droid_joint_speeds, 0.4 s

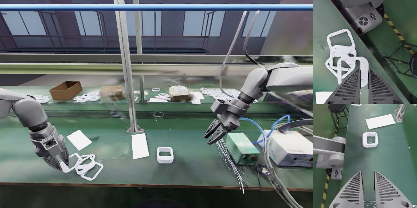R joints 45 -71 -129 -103 37 -17 62, 336 -238 161, 0 41 -91, 100 0 0, 33. L joints -59 78 159 -90 9 -29 -56, 262 472 61, -1 -2 -100, -78 62 -1, 20. Base. Camera -117 24 627, 86 0 -50, 0 -100 0

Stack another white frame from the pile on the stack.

[0.00, 0.00, 0.00, 0.00, 0.00, 0.00, 0.00, 0.73, -0.11, -0.04, -0.03, -0.50, -0.23, 0.61, -0.20, 1.00, 0.000, 0.000, 0.000]
